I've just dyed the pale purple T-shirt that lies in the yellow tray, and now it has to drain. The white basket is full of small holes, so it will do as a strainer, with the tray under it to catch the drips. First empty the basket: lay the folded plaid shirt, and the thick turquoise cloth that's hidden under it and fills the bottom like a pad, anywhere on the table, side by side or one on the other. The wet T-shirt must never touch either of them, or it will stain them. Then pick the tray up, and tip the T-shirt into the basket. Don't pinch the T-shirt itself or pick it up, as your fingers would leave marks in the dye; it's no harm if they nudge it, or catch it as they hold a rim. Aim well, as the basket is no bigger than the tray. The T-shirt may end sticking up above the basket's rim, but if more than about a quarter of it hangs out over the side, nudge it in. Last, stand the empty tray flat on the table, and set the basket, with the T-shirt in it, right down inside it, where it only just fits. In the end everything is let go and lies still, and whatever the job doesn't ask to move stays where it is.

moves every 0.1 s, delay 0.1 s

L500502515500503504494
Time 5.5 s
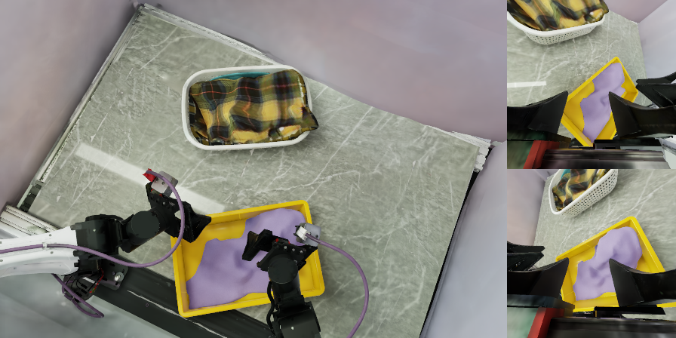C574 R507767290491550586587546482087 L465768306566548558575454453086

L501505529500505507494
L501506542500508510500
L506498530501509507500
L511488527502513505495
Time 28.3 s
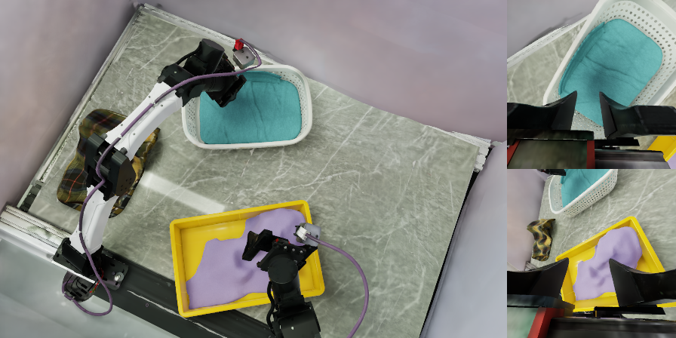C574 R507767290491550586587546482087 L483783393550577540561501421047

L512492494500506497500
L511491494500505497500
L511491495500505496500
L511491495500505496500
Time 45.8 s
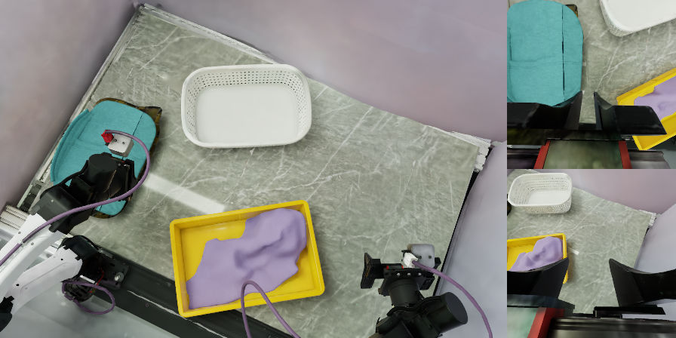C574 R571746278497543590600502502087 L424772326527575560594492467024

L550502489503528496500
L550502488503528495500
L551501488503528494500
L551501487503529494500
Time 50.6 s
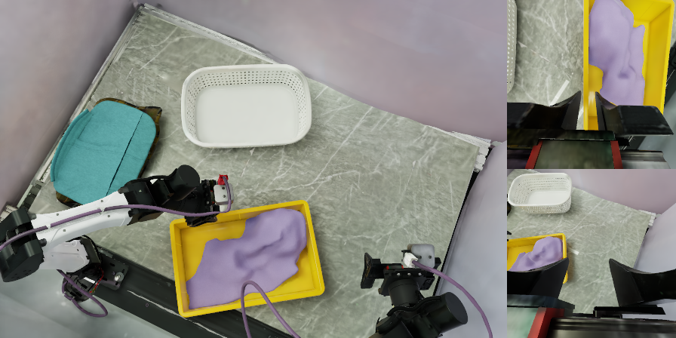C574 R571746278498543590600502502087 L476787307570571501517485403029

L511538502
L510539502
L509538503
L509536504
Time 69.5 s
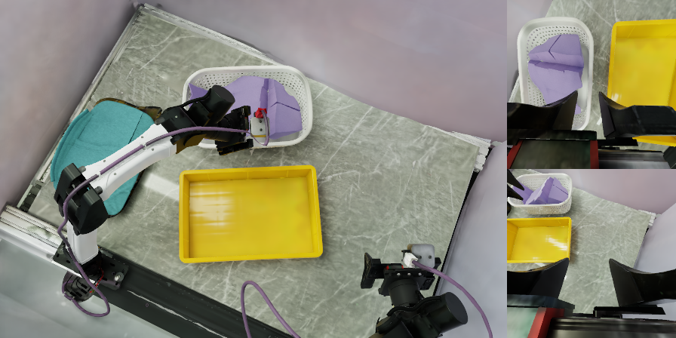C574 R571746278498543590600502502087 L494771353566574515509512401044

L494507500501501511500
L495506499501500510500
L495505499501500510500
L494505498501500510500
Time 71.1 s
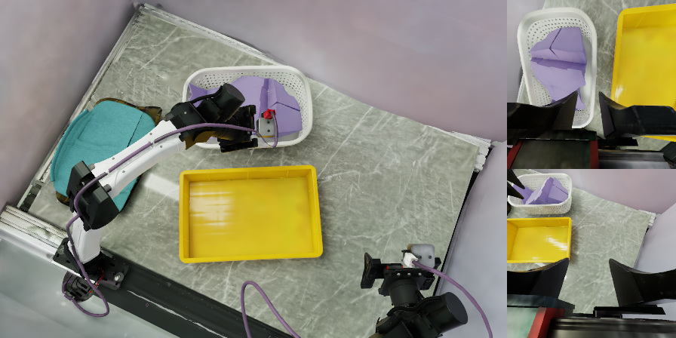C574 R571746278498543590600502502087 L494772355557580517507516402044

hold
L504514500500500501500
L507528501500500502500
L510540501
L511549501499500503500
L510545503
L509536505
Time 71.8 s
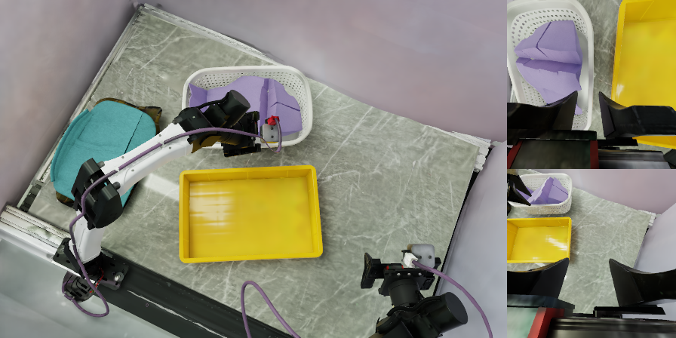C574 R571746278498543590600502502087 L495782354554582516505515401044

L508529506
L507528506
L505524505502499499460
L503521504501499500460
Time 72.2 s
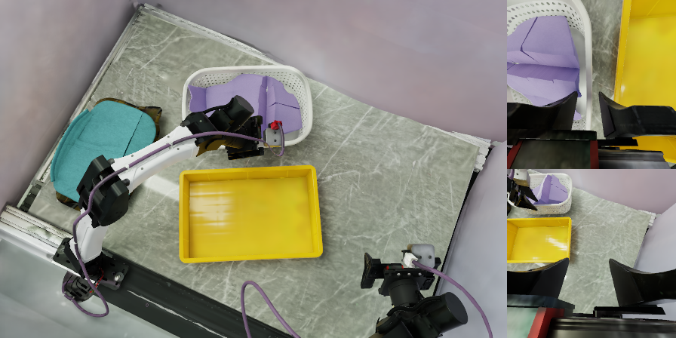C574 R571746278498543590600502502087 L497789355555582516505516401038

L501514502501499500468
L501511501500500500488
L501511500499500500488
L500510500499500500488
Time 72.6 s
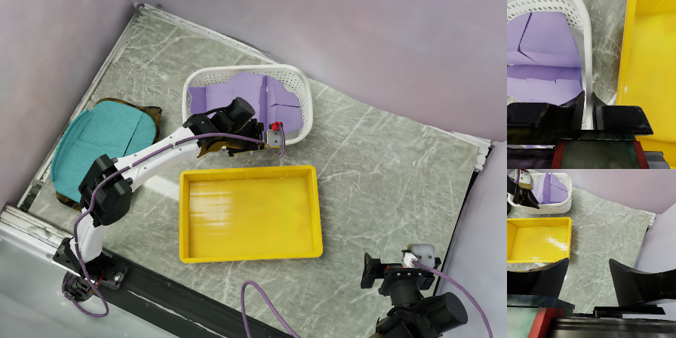C574 R571746278498543590600502502087 L498791356555582517505517402013

L500511500
L500510500
L499500499
L499491498
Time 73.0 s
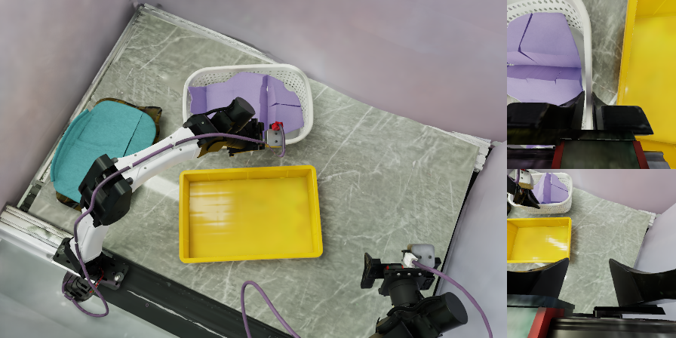C574 R571746278498543590600502502087 L498791356555581518505518402013

L498471494501500501490
L497452490503500502490
L496431485507500501490
L497412483510500500490
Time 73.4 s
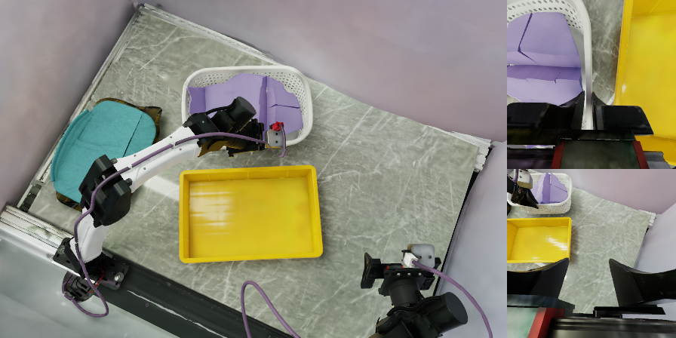C574 R571746278498543590600502502087 L497789354553583516504516401013

L497420490511499497490
L497429498511498495490
L494445504510497494490
L495458507508497495490
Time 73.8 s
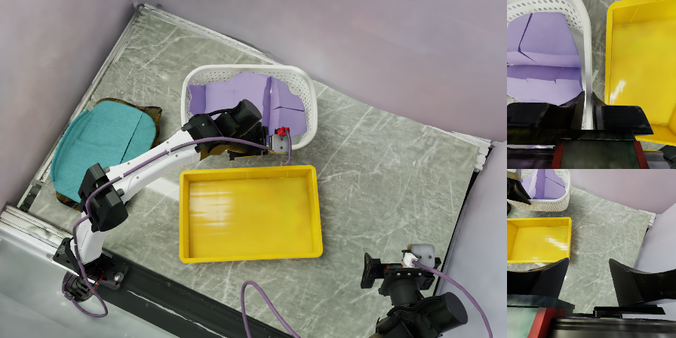C574 R571746278498543590600502502087 L498778349551584517502519402013

L497462508507497495490
L499462508507498494490
L500462508507498493490
L501468506507499494490
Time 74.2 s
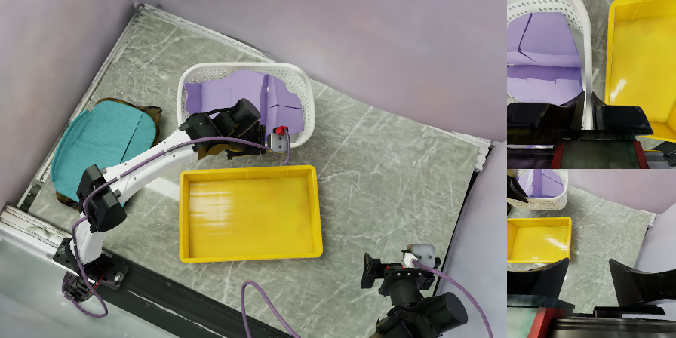C574 R571746278498543590600502502087 L497775349550584519503521402013

L501479504505499496490
L502493503
L502505502
L502511501
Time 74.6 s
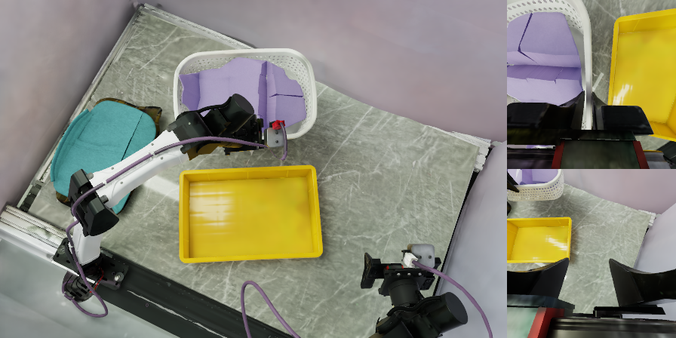C574 R571746278498543590600502502087 L497765350554580525505527404013

L502510501
L502510501
L502510501
L502510500
L502509501
L502509501
L501506500
L501502500
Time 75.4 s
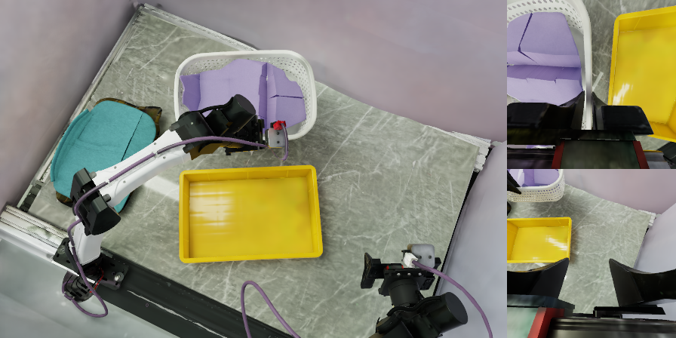C574 R571746278498543590600502502087 L497767350553581525505526404013

hold
hold
hold
hold
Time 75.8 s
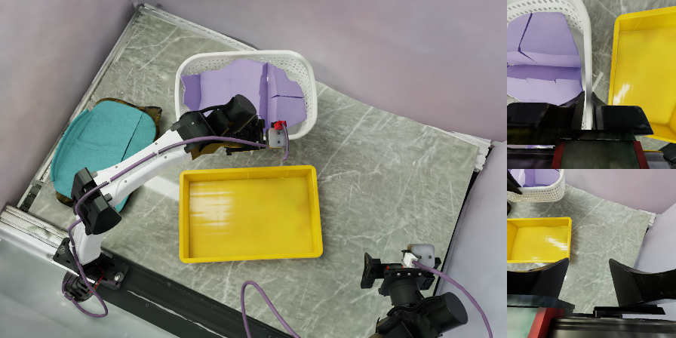C574 R571746278498543590600502502087 L497767351553581525505526404013

hold
L500501484
L501501469
L500501456
L501490459
L503478462502500495490
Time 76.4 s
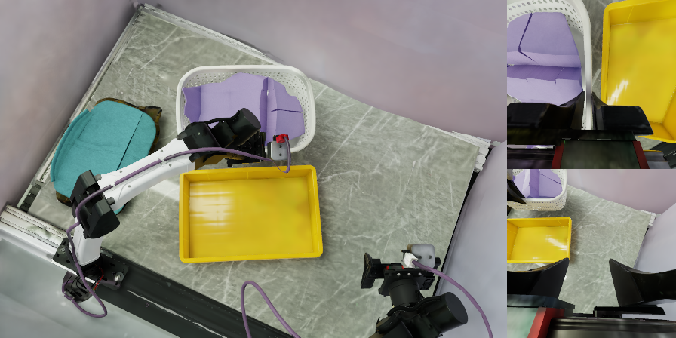C574 R571746278498543590600502502087 L497774342550584521502523403013

L502475466503498494490
L499481461503497495490
L496486468502496497490
L498488464502497497490
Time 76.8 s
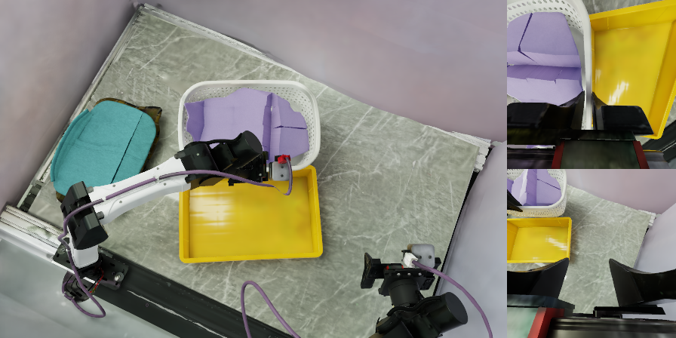C574 R571746278498543590600502502087 L498772330552583521502523403013

L499488464502497497490
L498490460502496498490
L497488468502497498490
L498488467502497497490
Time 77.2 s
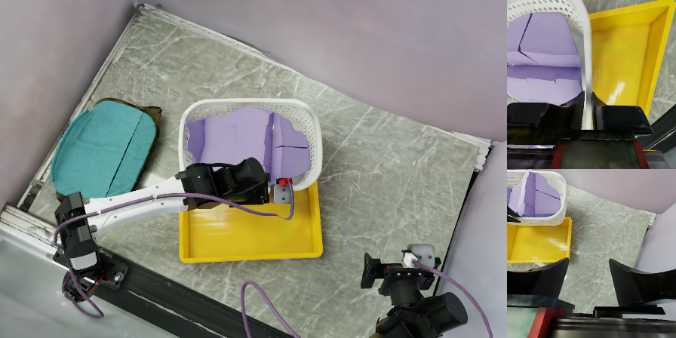C574 R571746278498543590600502502087 L500772318552583520501523403013

L496489467502496497490
L495491462502496498490
L495490469502496498490
L496490467502496498490
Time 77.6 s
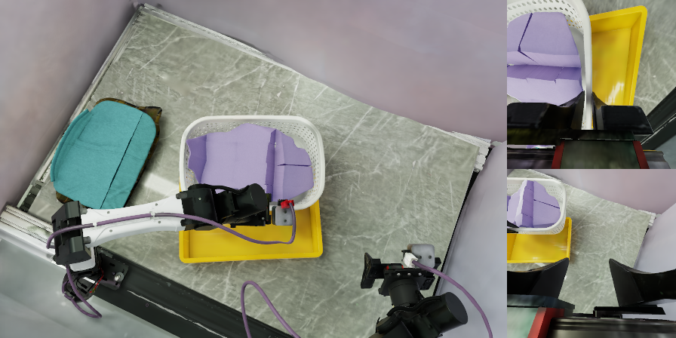C574 R571746278498543590600502502087 L500772306553582520501523403013

L495491468502495499490
L494492465502495499490
L493492470502496499490
L491493474502496500490
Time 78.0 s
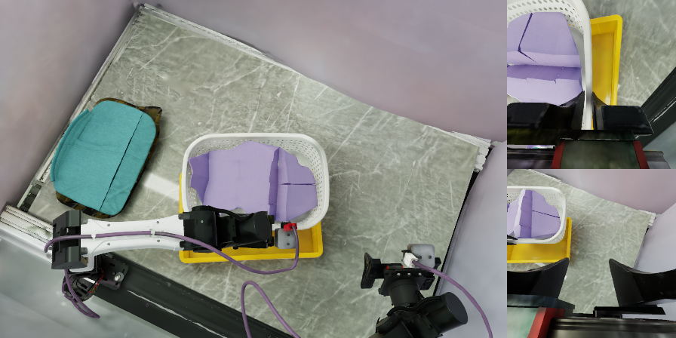C574 R571746278498543590600502502087 L502772294554582520501523403013

L490493481502495500490
L489493484503495500490
L489493486503496501490
L489494489503496501490
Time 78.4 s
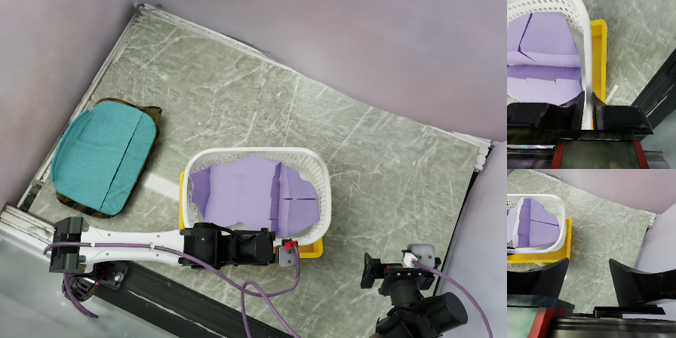C574 R571746278498543590600502502087 L503772285555581519501522403013

L489494493503496501490
L488494496503496502490
L488494496503496502490
L489494496503497502490
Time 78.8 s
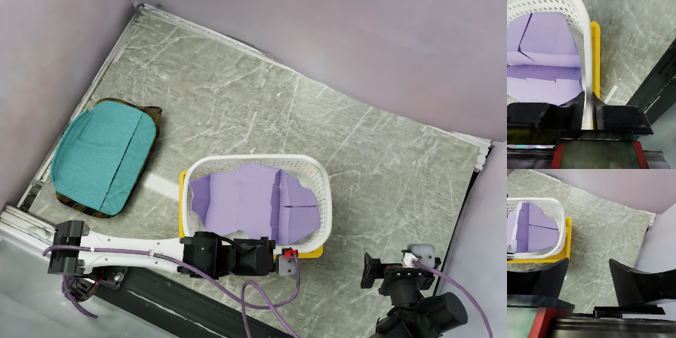C574 R571746278498543590600502502087 L503772281556581520502522402013

L489494495503497502490
L489495498503497503490
L489494501504497503490
L489494504504497503490
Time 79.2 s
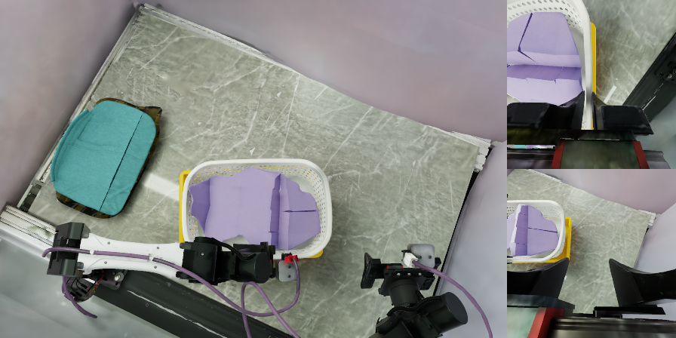C574 R571746278498543590600502502087 L503772278556580519503522402013

L490494505504497502490
L491494505504498502490
L491494505503498502490
L491494504503498502490
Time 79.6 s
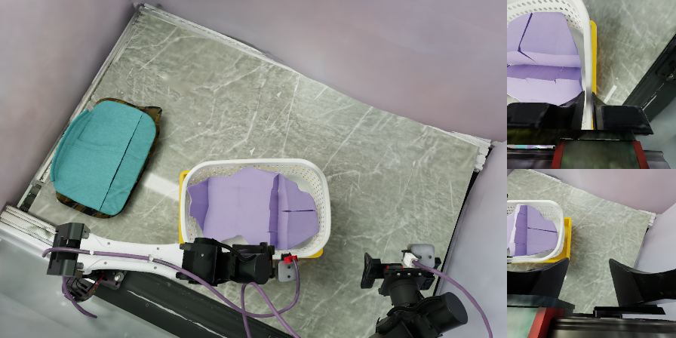C574 R571746278498543590600502502087 L502772279555581521503523403013

L493493503
L496492502
L500492500
L501492500
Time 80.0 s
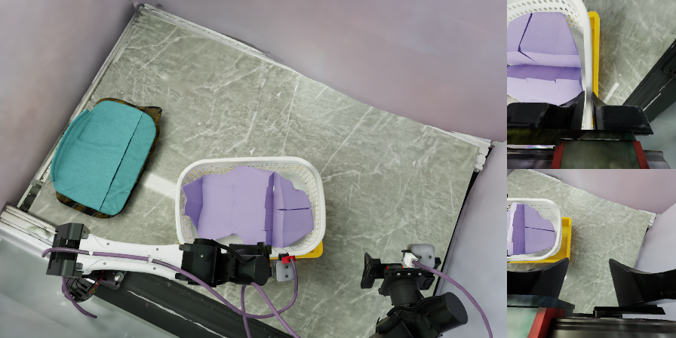C574 R571746278498543590600502502087 L500772279552582523504525403013

L502495500
hold
L501501499
L501502499
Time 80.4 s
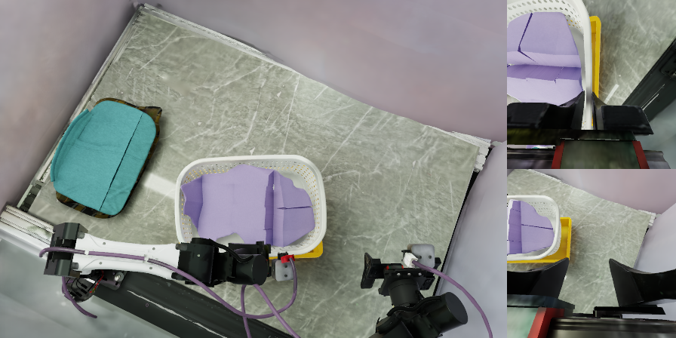C574 R571746278498543590600502502087 L500770280554581524505525403013

L501502499
L501502500
L501502500
L501502499
L501502499
L501502500
L501502499
L500512502
L499522504
L499533504
L497541505499500501490
L498540503
L502539502
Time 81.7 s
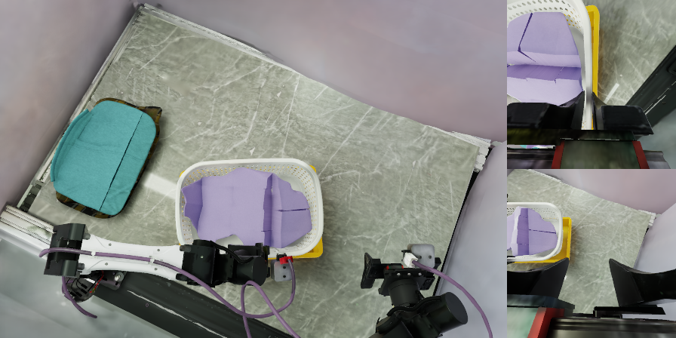C574 R571746278498543590600502502087 L499778280552582524504525403013

L503535502
L503532502
L503530502
L502531502
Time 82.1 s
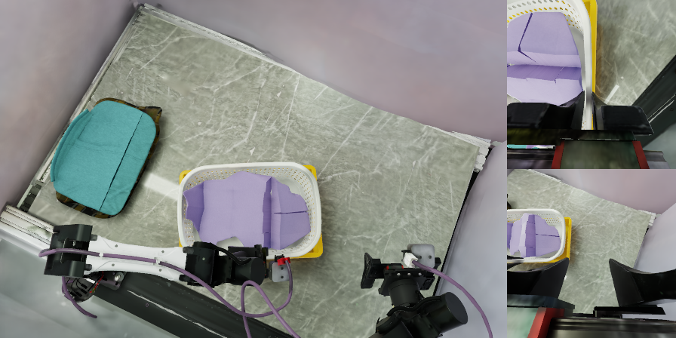C574 R571746278498543590600502502087 L499786280554581524505525403013

L500528502
L498525502
L497521503499501503538
L496518503499501503538
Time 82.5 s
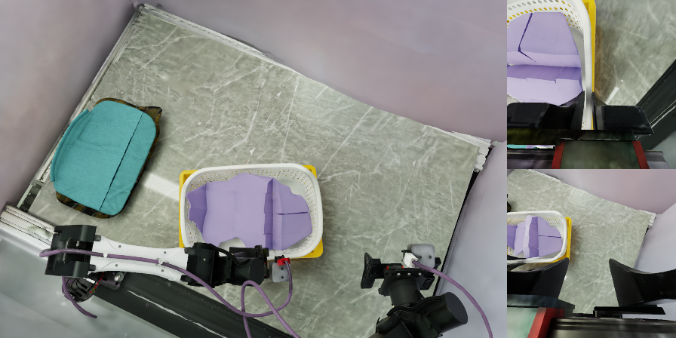C574 R571746278498543590600502502087 L500788279556579523506525403015

L495519503499501504533
L492520503499501505500
L491521502499501506500
L491521502499500506500
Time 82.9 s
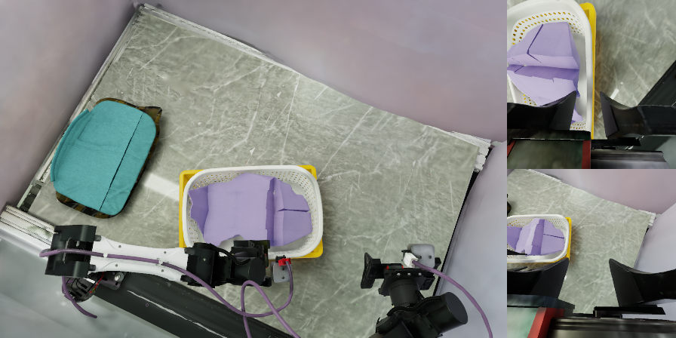C574 R571746278498543590600502502087 L502787280558578523505525403050

L490508501498500506500
L491492499498500506500
L491476496498501505500
L493461493498501503500
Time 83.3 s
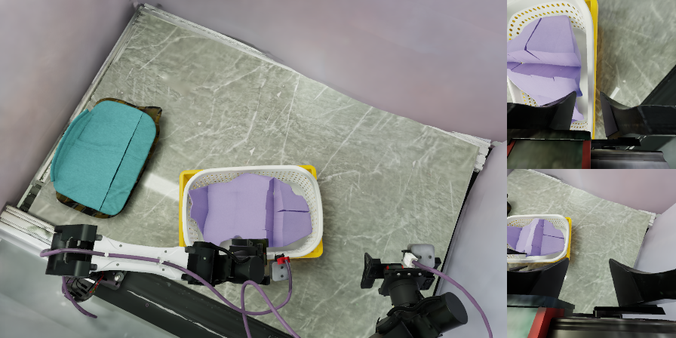C574 R571746278498543590600502502087 L500788281556580524505526404050

L491444487498501502519
L486433480498501501519
L482424476498500501531
L477421473498500501518
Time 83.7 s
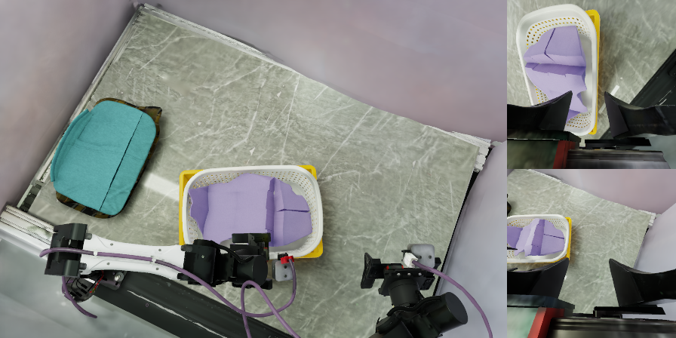C574 R571746278498543590600502502087 L501775279555580524504526403070

L477445481499499503513
L477471491499499505500
L479494498500498506500
L483499499500498505500
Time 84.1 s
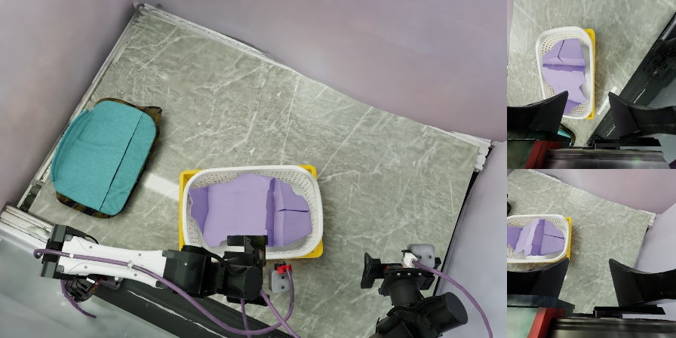C574 R571746278498543590600502502087 L499758274557579522504525403085

L489496498
L491495497
L493494497
L496493497
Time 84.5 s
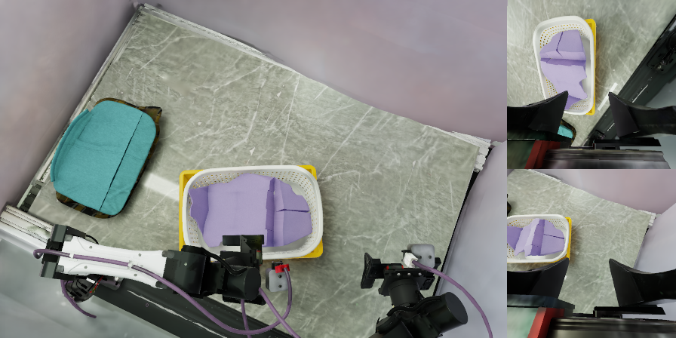C574 R571746278498543590600502502087 L496760274553581523504525403085

L499492498
L501493499
L502495499
L502497499
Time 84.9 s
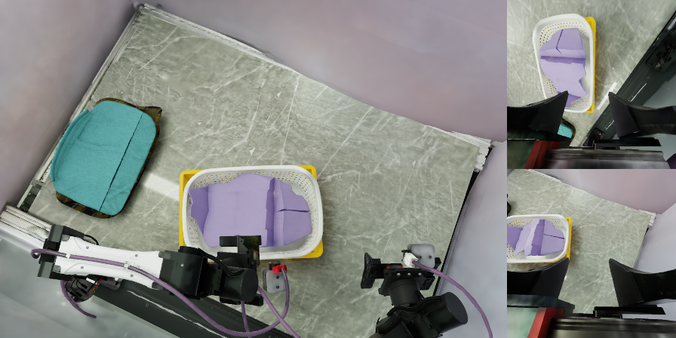C574 R571746278498543590600502502087 L495758273553581523505525403085

L502499499
hold
hold
hold
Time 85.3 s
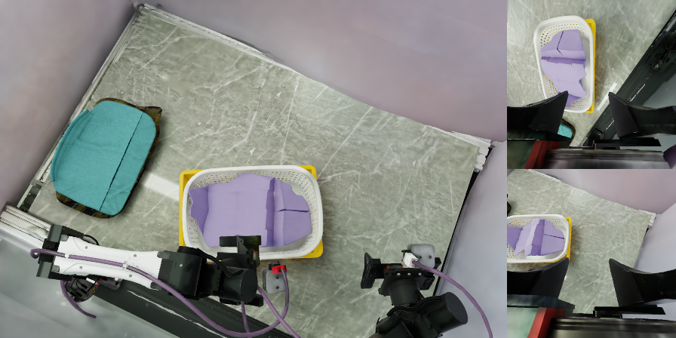C574 R571746278498543590600502502087 L495758273554581523505525403085

hold
hold
hold
hold
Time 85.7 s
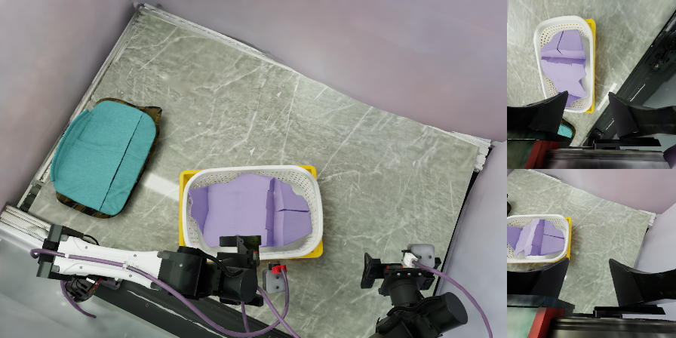C574 R571746278498543590600502502087 L495758273554581523505525403085

hold
hold
hold
hold
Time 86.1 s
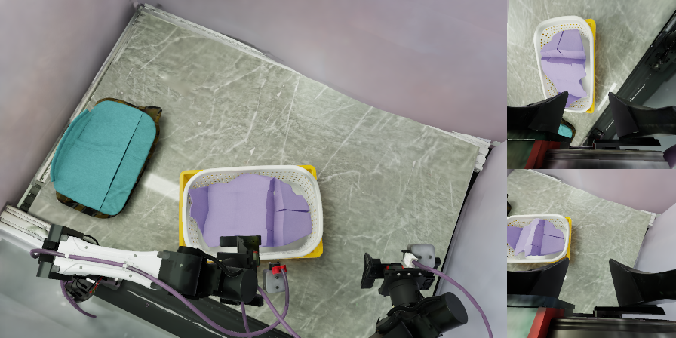C574 R571746278498543590600502502087 L495758273554581523505525403085

hold
hold
hold
hold
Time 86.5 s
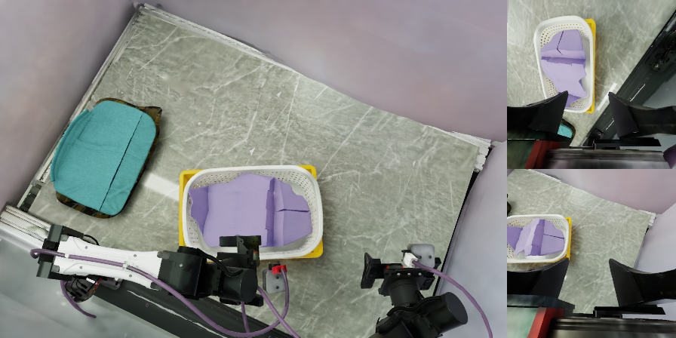C574 R571746278498543590600502502087 L495758273554581523505525403085

done
